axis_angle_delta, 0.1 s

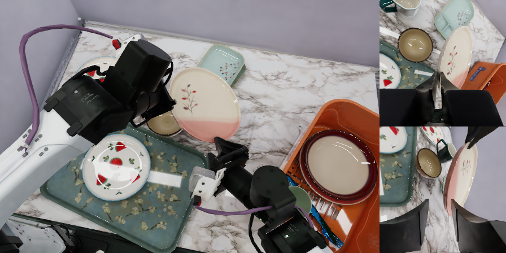R 306 -27 194, 52 79 -31, 65 -14 75, 45. L 384 98 251, 66 -8 -74, 38 -82 43, 7. Camera 141 -10 751, 35 8 -93, 21 -98 -1

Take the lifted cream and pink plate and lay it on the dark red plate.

right position: 2.2 1.5 0.4; rotation: 0.93 -0.33 -0.19 3.3; gripper: 4.6
left position: 0.0 0.0 -0.3; rotation: 0.44 0.89 0.09 0.8; gripper: 0.0
